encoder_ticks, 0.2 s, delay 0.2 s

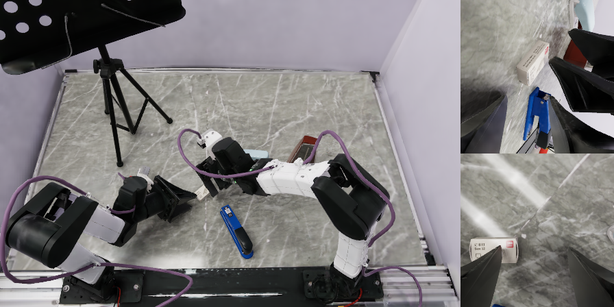R joints 49 104 58 3 4 4, 304 21 44, 53 49 -69, 68 -73 1, 75. L joints -25 88 9 47 19 -78, 231 99 32, 58 -64 -49, 34 -36 87, 47. Camera -183 8 952, 53 -3 -85, -2 -100 2
2602,3237,2702,2079,2094,2089,75,1761,3049,2148,2580,2270,1161,47

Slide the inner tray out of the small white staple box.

2591,3256,2699,2087,2076,2084,76,1753,3064,2163,2614,2252,1147,46
